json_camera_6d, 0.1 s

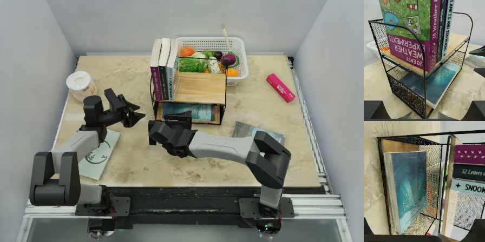R 31 -10 934, 4 -54 84, 3 -84 -54, 51. L -168 -35 963, 80 -37 47, 57 72 -39, 41. Camera 959, 0 -49 -87
{"right": {"position": [0.031, -0.010, 0.934], "rotation": [-0.999, -0.046, 0.021, 0.028, -0.842, -0.540], "gripper": 0.051}, "left": {"position": [-0.168, -0.035, 0.963], "rotation": [0.193, -0.581, -0.791, 0.566, 0.724, -0.394], "gripper": 0.041}}

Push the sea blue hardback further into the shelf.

{"right": {"position": [0.024, 0.001, 0.941], "rotation": [-1.000, -0.022, 0.017, 0.010, -0.856, -0.517], "gripper": 0.050}, "left": {"position": [-0.169, -0.028, 0.967], "rotation": [0.192, -0.599, -0.778, 0.565, 0.715, -0.411], "gripper": 0.040}}
